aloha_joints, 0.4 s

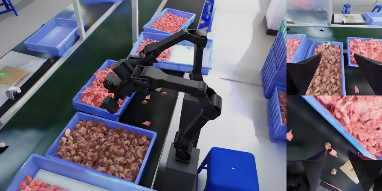R joints 26 95 69 -53 1 -12, 298 -89 86, 17 5 -98, 61 -79 6, 54. L joints 0 70 74 -44 0 -1, 355 232 283, 76 0 -65, 1 -100 1, 86. Camera -9 869 968, 22 -70 -68, -96 -29 -1
[0.007, 1.230, 1.295, -0.768, 0.002, -0.012, 1.00, 0.453, 1.659, 1.197, -0.932, 0.023, -0.204, 0.63]

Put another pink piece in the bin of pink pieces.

[0.007, 1.230, 1.295, -0.768, 0.002, -0.012, 1.00, 0.456, 1.713, 1.134, -0.919, 0.027, -0.600, 0.62]
